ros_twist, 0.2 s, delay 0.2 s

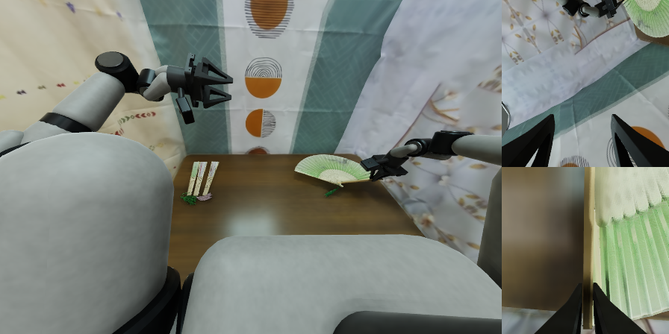R 441 -467 71, -1 5 -100, 99 12 0, 9. L 463 116 414, 8 -98 -18, 40 20 -89, 49. Base. Camera 63 58 533, 70 0 -72, -1 -100 0

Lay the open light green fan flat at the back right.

right_twist: {linear: {x: 0.151, y: -0.006, z: -0.023}, angular: {x: 0.01, y: -0.04, z: 0.34}}
right_gripper: {position: 0.000}
left_twist: {linear: {x: 0.000, y: 0.000, z: 0.000}, angular: {x: 0.00, y: 0.00, z: 0.00}}
left_gripper: {position: 0.050}
cmd_vel: {linear: {x: 0.000, y: 0.000}, angular: {z: 0.00}}
